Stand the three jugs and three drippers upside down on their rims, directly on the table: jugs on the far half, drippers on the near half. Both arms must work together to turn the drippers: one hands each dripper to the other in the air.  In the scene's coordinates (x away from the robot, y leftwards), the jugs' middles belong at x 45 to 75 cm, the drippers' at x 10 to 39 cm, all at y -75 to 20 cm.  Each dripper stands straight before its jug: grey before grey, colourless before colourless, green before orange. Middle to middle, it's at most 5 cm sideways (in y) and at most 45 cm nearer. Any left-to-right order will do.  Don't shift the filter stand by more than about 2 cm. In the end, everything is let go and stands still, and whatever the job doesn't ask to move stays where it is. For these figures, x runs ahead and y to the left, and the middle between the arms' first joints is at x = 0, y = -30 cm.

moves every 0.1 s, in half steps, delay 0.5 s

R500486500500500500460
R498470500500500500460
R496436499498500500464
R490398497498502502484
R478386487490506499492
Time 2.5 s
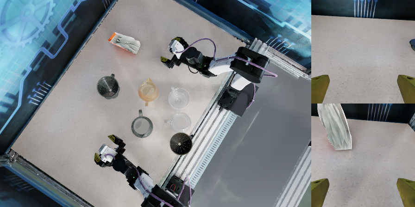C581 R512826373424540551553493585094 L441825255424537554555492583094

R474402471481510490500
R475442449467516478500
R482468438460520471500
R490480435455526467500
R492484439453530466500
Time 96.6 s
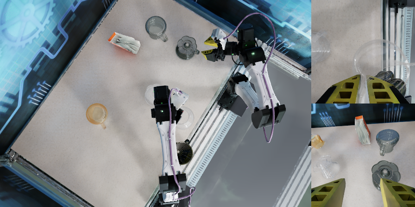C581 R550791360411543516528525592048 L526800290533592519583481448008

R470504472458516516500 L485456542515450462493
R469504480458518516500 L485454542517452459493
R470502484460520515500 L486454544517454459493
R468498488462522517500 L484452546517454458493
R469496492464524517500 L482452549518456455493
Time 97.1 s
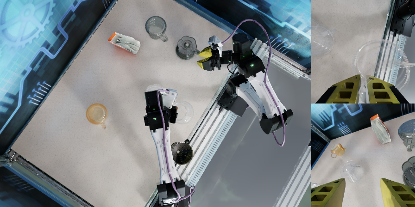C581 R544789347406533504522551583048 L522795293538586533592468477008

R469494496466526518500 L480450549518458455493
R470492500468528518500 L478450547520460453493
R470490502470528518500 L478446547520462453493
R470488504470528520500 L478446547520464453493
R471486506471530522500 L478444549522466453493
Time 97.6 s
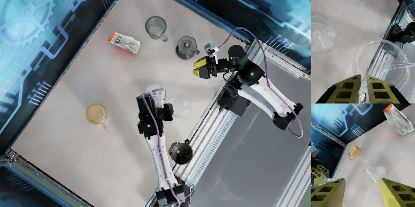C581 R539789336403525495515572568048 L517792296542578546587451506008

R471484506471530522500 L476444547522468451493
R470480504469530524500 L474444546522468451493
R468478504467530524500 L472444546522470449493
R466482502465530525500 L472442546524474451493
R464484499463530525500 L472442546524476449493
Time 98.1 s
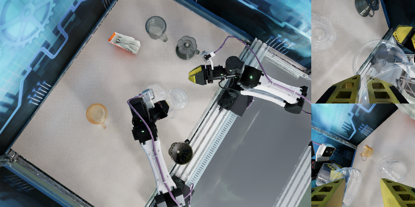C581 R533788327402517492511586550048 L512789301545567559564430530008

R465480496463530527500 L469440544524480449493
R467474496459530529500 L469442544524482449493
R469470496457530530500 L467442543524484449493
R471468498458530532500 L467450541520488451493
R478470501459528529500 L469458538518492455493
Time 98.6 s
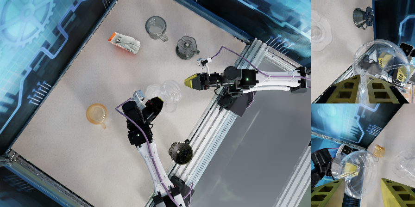C581 R529786320401508493505594534048 L506789304547555569535416542008

R487472508465526527500 L472464536517496463493
R494472513469524526500 L476478533516500468493
R498478514473520522500 L478486529513502474493
R500486512476518519500 L477486525513502478493
R501492510478516515500 L477488521514502480493
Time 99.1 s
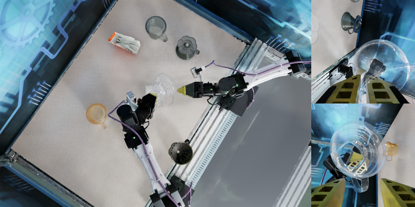C581 R522786311400499497498599516048 L501786308550538578500410544007

R503496510479514513500 L478488519514502486493
R503498510481514510500 L480492519512502486493
R503500510481514510500 L478492519512502486493
R504504512485512508500 L482494516513504492493
R506504515489512507500 L483494512512504496493
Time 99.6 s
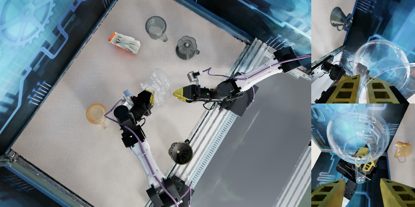C581 R518782309401489503490599503048 L497784312553527580479412543007

R509502519491512505500 L487494510512504502493
R509506519492512503500 L487494510513504504493
R508512517494510501500 L487494512515502504493
R508512515496510501500 L487494512515502504493
R508514513496508501500 L487494510513502506493
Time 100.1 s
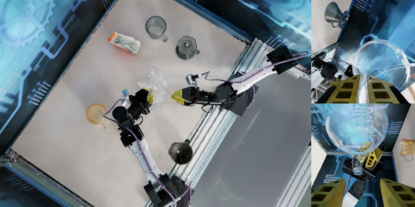C581 R517781307401485506485599496048 L496784313555521581469416544007

R505512509 L491492507511502507493
R503506506 L495486505511502507493
L499484504511500507493
L499486504507500505493
L498492502
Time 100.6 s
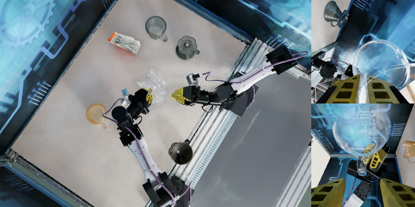C581 R518781308402483510483598494048 L495785314556520580468416543007

R499504496 L500496502
R500504498
hold
hold
hold
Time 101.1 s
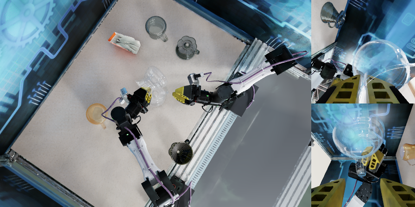C581 R518782310402483513482598493048 L494784314556517581470413540007

hold
hold
hold
hold
hold
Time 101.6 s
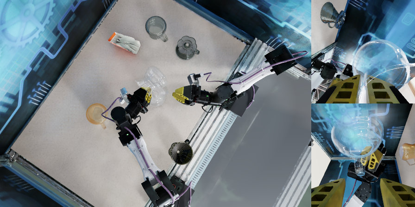C581 R518782310402483513483598493048 L494784314556517581471413539007

hold
hold
hold
hold
R496496497506496497500
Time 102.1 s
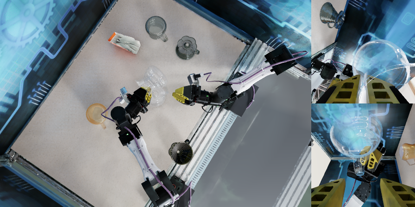C581 R518782310402483513483598493048 L494783314556517581471413539007

R492492497510494497500
R479484495516490496500
R465476496522488495500
R459472493522488495500
R460470487516488498500
R464482485514490496500
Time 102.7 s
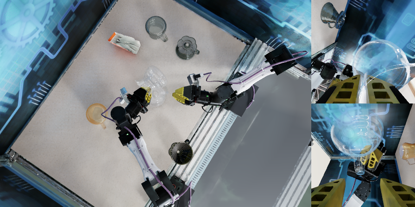C581 R518782309402484511483598493048 L494784314556518581470413540007

R468486488512494496500
R471482492510496499500
R471476496506498501500
R471476498
R474474499
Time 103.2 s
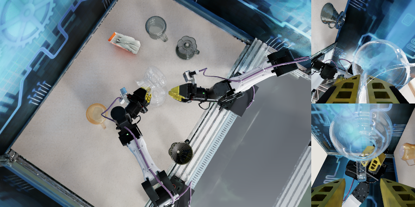C581 R513780310401485505485599499048 L494784314556518581470413540007

R480474499
R486472500
R488470502503502506500
R488470502503502506500
R488470502503502506500
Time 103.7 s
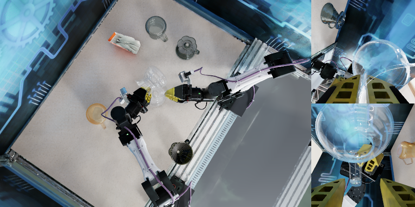C581 R509781308401488501488599502048 L494784314556518581470413540007

R490470503503502506500
R492478503
R496490501
hold
hold
hold
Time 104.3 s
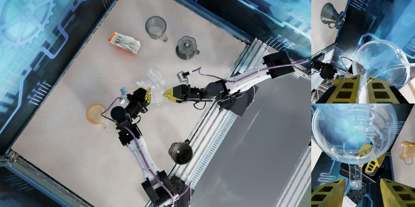C581 R508780308401487501487599502048 L494784314556518581470413540007

hold
hold
R500502500500500498460
R500502500500500498460
R500502500500500498473
